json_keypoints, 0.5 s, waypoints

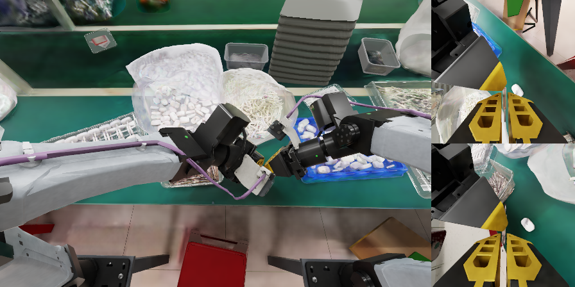R 245 -130 94, -4 75 -66, 67 -47 -58, 4. L 249 -103 92, 9 -73 -68, -64 48 -60, 5. Camera 61 -5 546, 48 2 -88, 1 -100 -2
{"right": {"points": [250.2, -220.3, 173.1, 237.0, -124.4, 101.2, 253.2, -135.7, 87.3]}, "left": {"points": [237.9, -15.6, 173.9, 241.0, -97.1, 85.0, 257.1, -109.0, 100.0]}}

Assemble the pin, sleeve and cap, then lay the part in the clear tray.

{"right": {"points": [249.9, -220.0, 172.7, 230.4, -120.0, 106.5, 256.9, -137.6, 83.6]}, "left": {"points": [237.2, -14.9, 173.6, 241.3, -97.9, 86.4, 254.2, -107.4, 98.4]}}
